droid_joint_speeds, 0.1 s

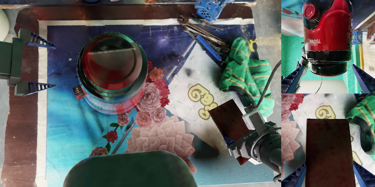R joints -66 -128 119 -137 -27 5 -44, 189 -383 95, 46 21 -86, 40 -92 -1, 87. L joints -41 53 -18 -72 121 87 -6, 397 133 209, -7 -88 -47, 100 -8 0, 103. Camera 148 -13 977, 20 -10 -98, -10 -99 8

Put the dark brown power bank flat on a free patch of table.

[0.16, 0.11, 0.00, -0.03, 2.50, 0.11, 2.45, 0.30, 0.00, 0.00, 0.00, 0.00, 0.00, 0.00, 0.00, 0.00]
